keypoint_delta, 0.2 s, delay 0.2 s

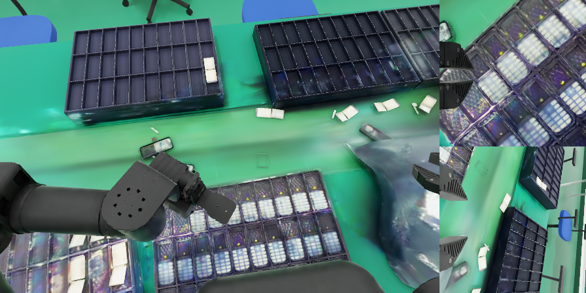R 462 513 173, -42 60 68, 86 3 50, 52. L -78 675 109, -1 100 2, -53 1 -85, 16. Camera 782, 0 92 39, 100 0 0

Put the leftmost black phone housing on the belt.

R500500500504500502496500498 L513507492503499501500500492
